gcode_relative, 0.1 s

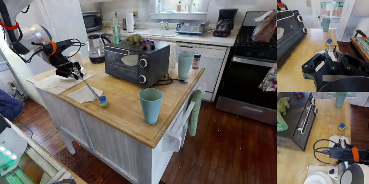R 392 55 112, 3 -92 -40, -100 -3 0, 27. Camera 12 -551 413, 71 46 -54, 52 -85 -4

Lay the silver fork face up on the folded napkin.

G91 G1 X0.5 Y5.5 Z-11.9 A3.8 B-0.1 C0.1 S0.0
